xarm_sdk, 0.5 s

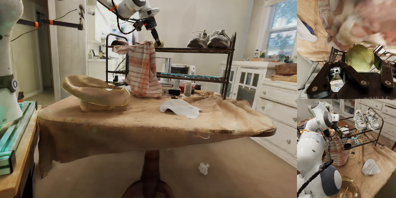R 765 287 339, 39 -26 -88, 55 83 0, 64. Camera 189 -663 238, 47 85 -23, 88 -47 6
arm.set_servo_cartesian([765.3, 286.7, 338.6, -179.9, 28.0, 146.6])
arm.set_gripper_position(639)

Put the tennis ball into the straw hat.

arm.set_servo_cartesian([753.3, 279.8, 380.3, -179.6, 27.7, 146.3])
arm.set_gripper_position(240)
